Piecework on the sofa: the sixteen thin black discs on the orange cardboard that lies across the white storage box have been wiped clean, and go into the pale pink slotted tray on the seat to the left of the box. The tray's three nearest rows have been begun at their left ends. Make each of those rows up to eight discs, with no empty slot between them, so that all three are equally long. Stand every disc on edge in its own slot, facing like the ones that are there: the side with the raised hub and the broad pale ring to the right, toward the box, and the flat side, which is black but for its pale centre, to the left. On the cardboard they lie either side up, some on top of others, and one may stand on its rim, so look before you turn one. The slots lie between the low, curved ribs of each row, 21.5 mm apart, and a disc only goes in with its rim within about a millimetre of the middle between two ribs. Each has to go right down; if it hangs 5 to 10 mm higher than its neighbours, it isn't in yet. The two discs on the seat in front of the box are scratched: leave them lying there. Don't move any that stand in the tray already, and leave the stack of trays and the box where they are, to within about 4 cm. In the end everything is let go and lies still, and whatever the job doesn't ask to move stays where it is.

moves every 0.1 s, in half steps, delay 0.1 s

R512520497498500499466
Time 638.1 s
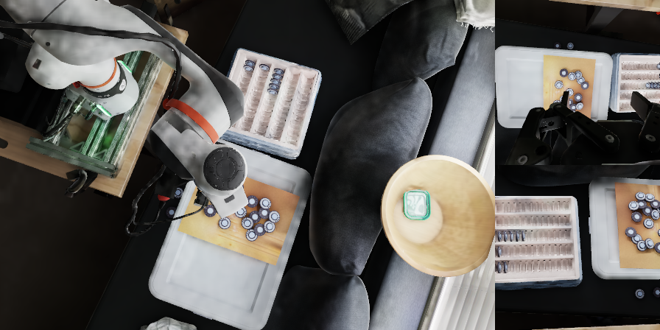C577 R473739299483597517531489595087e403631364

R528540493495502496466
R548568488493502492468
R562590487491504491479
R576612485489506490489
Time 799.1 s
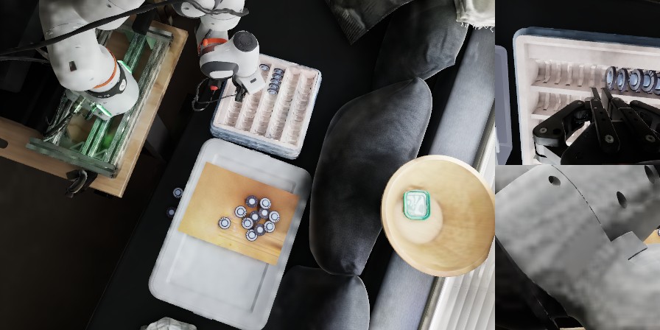C577 R493844388496599491515510598011e466676397

R466430324467416522540
R465436324467414527540
R467440327469414532530
R469442332469418536520
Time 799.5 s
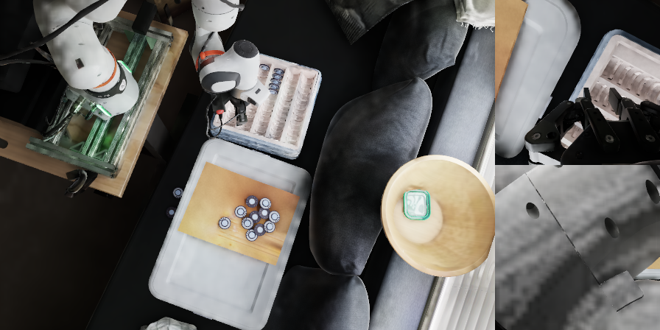C577 R490836363492596472479525594038e462671400

R472444336470420539510
R475450335472420544500
R476456331472422549500
R476466331473426551500
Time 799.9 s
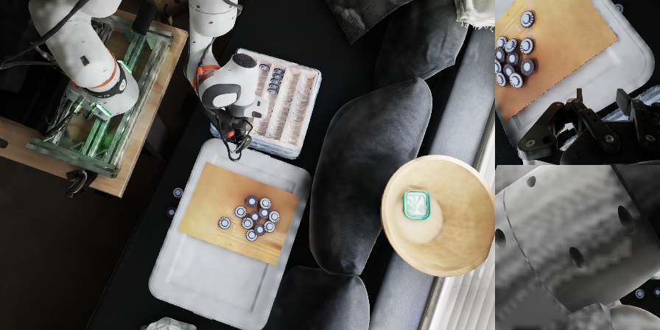C577 R485826333488587452435530570053e461672404

R481474331473428551500
R486494334474434554500
R494510337477438553500
R498534346480444550500
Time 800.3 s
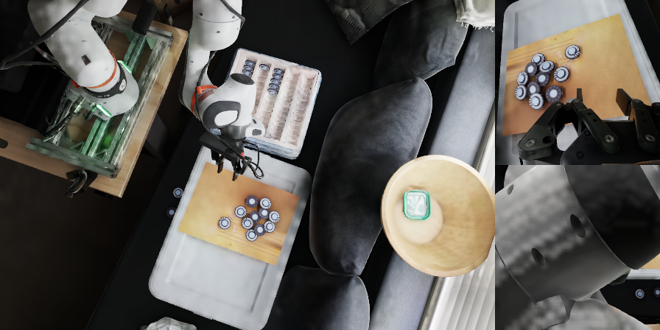C577 R481821311484577438413519546053e464679405

R498552351483448550500
R499564373487458540500
R500568394492464531500
R505562429497476521500
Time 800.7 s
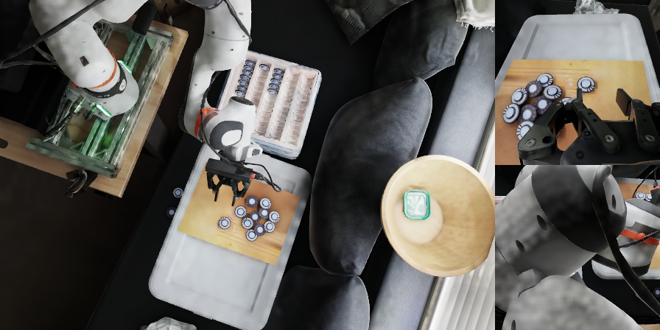C577 R478825288482564426403500524053e471698404

R507554457501482512500
R510538485505490504500
R511526501508494502500
R508518506509496500500
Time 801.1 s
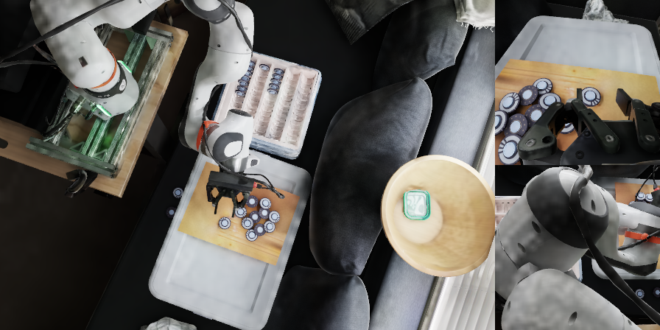C577 R479829283483561423402496519053e473708403

R505516507509498500500
R503516508509498500500
R501516507509498500500
R501516507509498500500
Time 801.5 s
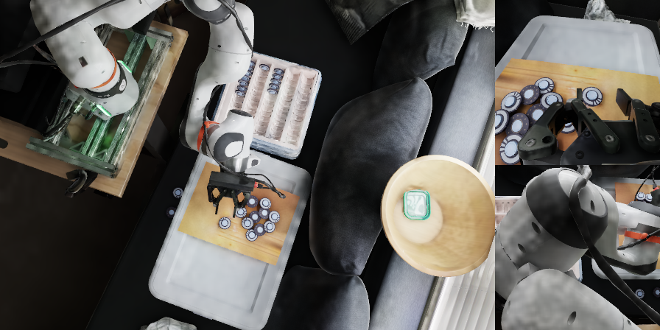C577 R479829283483562423402497518053e473708403

R500514504509498500500
R498512504506500501500
R498510504
R500508504
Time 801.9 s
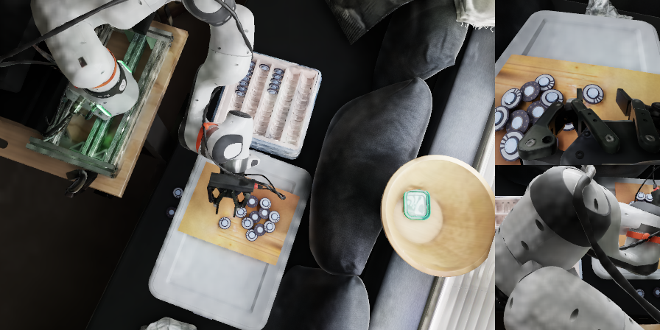C577 R479831283484564425402496517053e473708402

R501504507
R502500505
hold
hold
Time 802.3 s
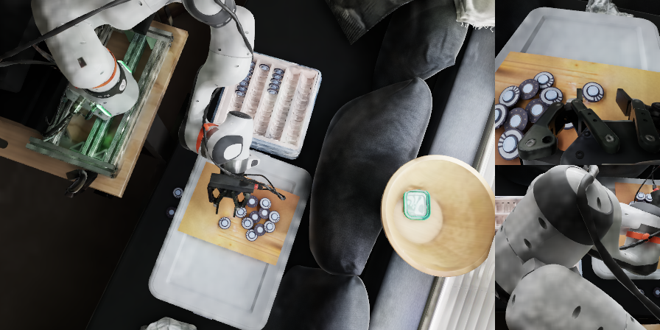C577 R479832283484564425402496517053e473708401

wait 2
R497498501
R496498500
R496498500
R494498499
R494498499
R496498500
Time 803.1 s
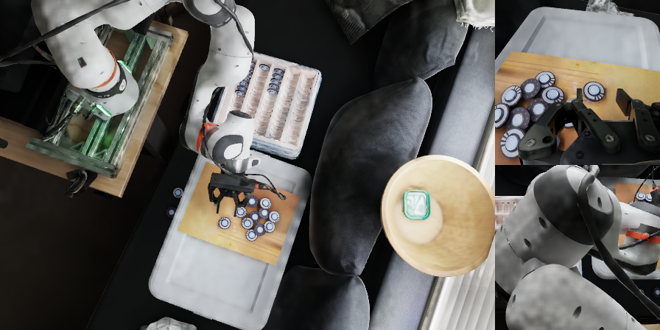C577 R480831283484565425402496517053e473708401

hold
hold
hold
hold
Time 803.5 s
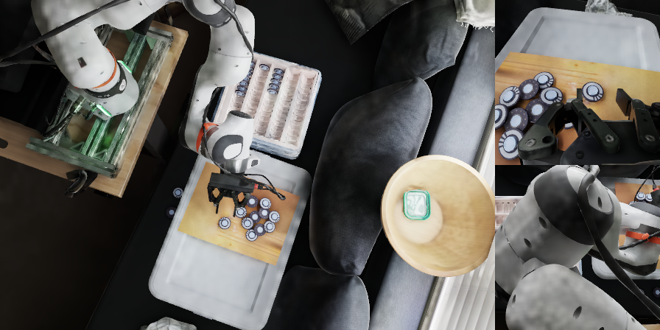C577 R479831284484564425402496518053e473708401

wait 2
R497508488500500500507
R497518474500500500507
R494532457502500501506
R496544443
R502552441
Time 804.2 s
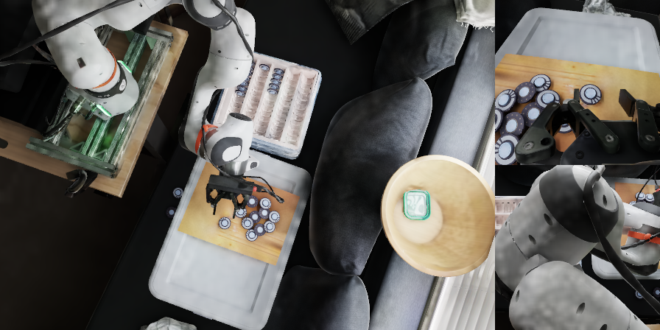C577 R477832280482565426402495520060e474709398

R505556447
R509556467500494500500
R513556482500492500500
R515548492500492500500
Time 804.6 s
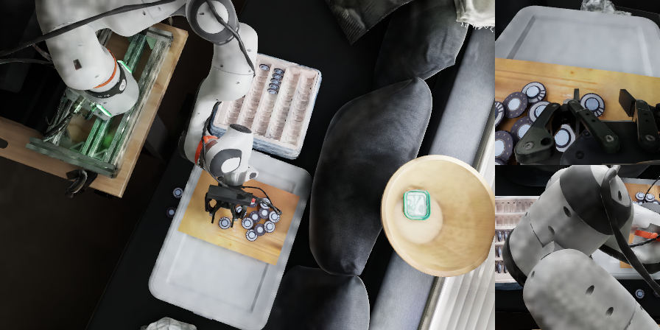C577 R476837275481565427402494521060e476713393

R514542493499492497500
R511530492499494497500
R509522491
R509518491
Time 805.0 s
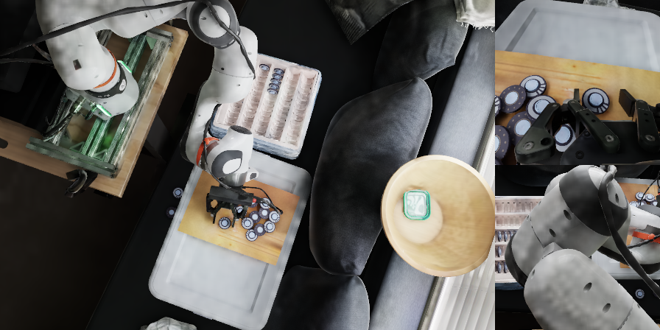C577 R477840276481565426402494519060e476716392

R509516491
R509516491
R508516493
R506514492499496497460
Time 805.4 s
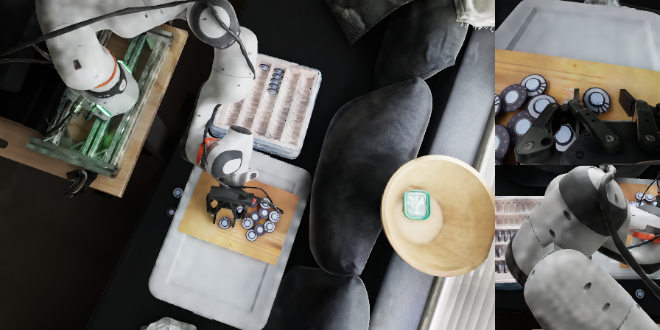C577 R477841276482565426402494519060e476717392

R504510491497498496460
R504504491497498496460
R497506496498500499460
R496506500500500500460
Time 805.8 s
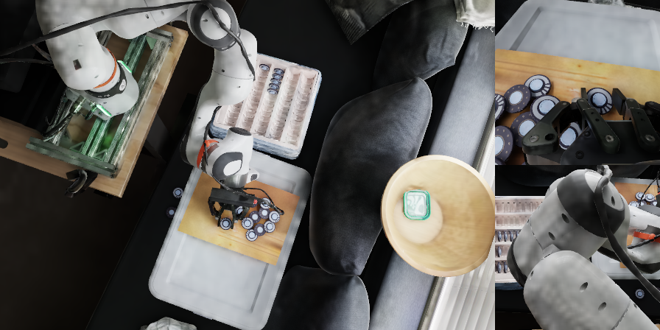C577 R479842274484565426402495517041e475719392

R495506502500500500460
R495506502500500500460
R495506502
R495506502
R495506502
R495506502
R495490502503500499490
R494474504505500498490
R492450507513502495490
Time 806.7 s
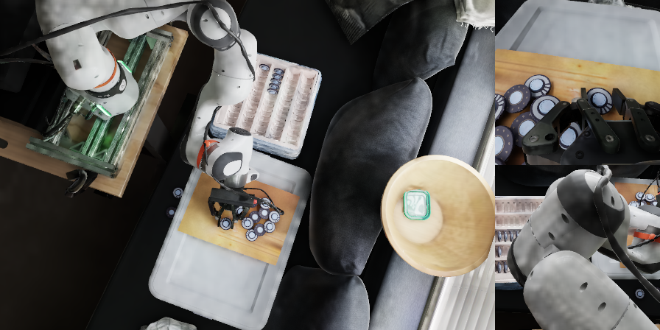C577 R479842274484565426402495517041e475718392

R490428511520502494490
R484422530537504491490
R478426551553506487490
R472444577573508482490
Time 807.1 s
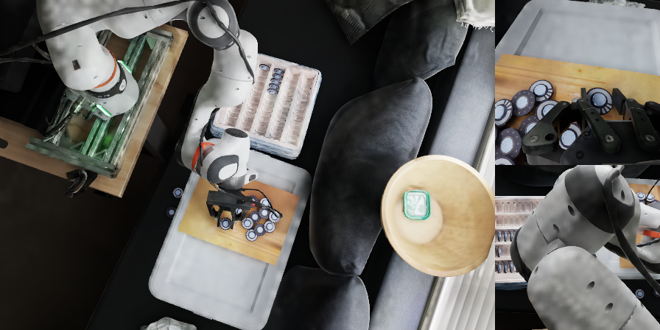C577 R479837275487572432401498517041e476711387

R471458597588510478490
R472474604587510480490
R499458586574506475490e337286220
R506454571561502478490e312332253
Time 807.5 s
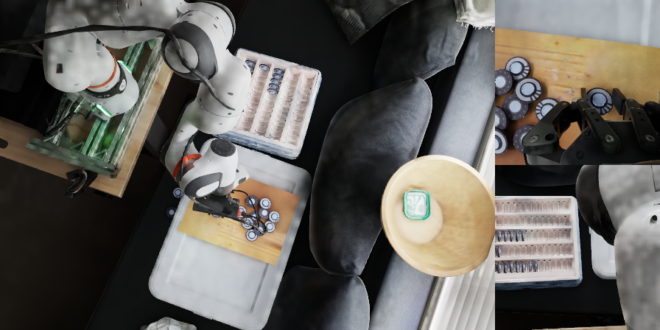C577 R471838286489593464403498523041e471688358

R515442552547498480490
R515444538533494487490
R502460547533494491490
R496462554535494492490
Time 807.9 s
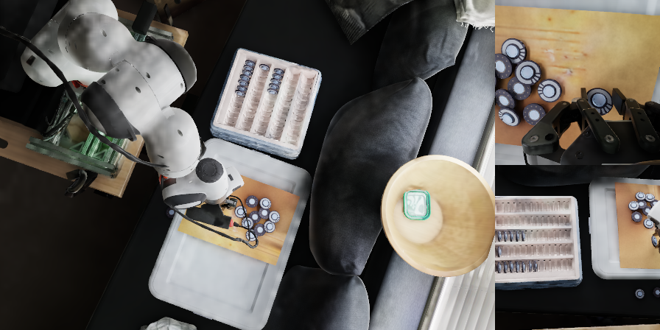C577 R472835291499599488404502528041e446672325

R487474569544494492490
R486470562543494489490
R478474569553494487490
R482480560543492489490
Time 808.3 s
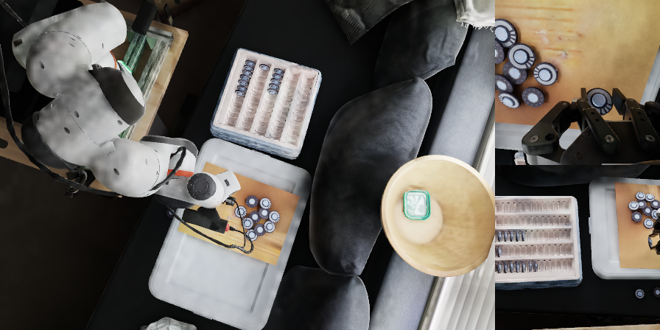C577 R471832298505599511405501532041e419671309

R484486579556492485490
R485490592569494482490
R487492607581496479490
R494502590571496476490
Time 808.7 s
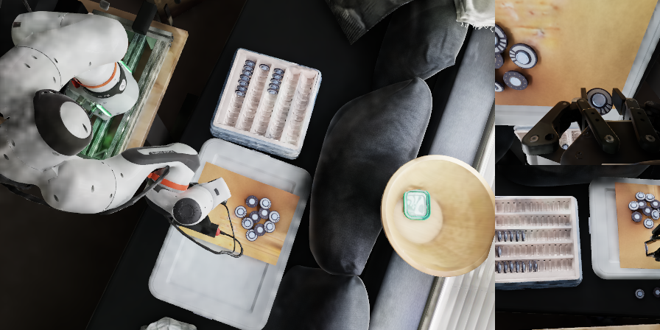C577 R467831307509593536406496534041e399676302

R502514574560496477490
R512528554539492483490
R516534541523490489490
R517526528510486494490
